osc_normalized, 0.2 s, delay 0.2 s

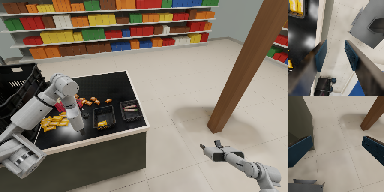R 518 -411 52, 73 3 -68, 4 -100 0, 94. L 505 327 224, 0 -1 -100, -87 -50 1, 32. Base. Head 0 39. Camera 54 -4 831, 77 0 -63, 0 -100 0

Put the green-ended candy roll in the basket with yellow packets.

[0.000, 0.000, 0.000, 0.000, 0.000, 0.000, -1.00, 0.000, 0.000, 0.000, 0.000, 0.000, 0.000, 0.35, 0.053, 0.033, -0.031, 0.000, 0.000]
